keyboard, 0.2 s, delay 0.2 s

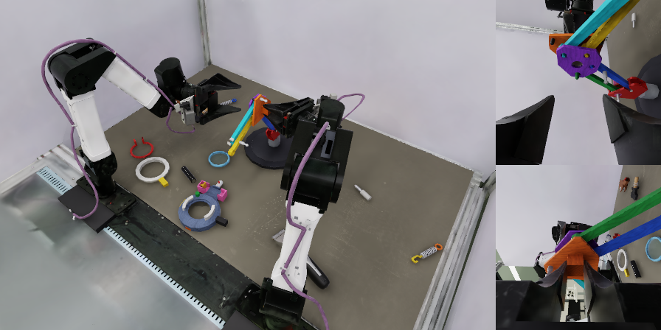R 56 548 720, -63 0 78, 1 100 0, 21. L -39 551 774, 90 -4 -44, -3 99 -15, 69. Camera 776, 0 73 68, 100 1 0

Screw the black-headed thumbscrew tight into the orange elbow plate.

R> x21 L> a12 f3 w12 k6 q5 x1
